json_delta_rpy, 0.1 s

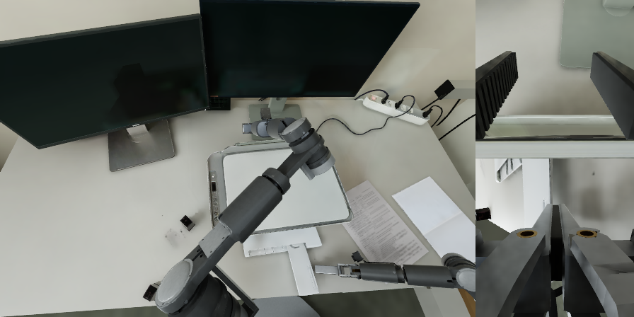R 371 9 36, 12 82 -55, -8 -55 -83, 0. L 806 180 184, 62 5 -78, 8 -100 0, 56. Camera 364 306 770, 48 -8 -87, -6 -100 6

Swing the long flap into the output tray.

{"right": {"position": {"x": -1.7, "y": 4.3, "z": -1.5}, "rotation": {"roll": -0.1, "pitch": 0.0, "yaw": -1.4}}, "left": {"grip": 0.79}}
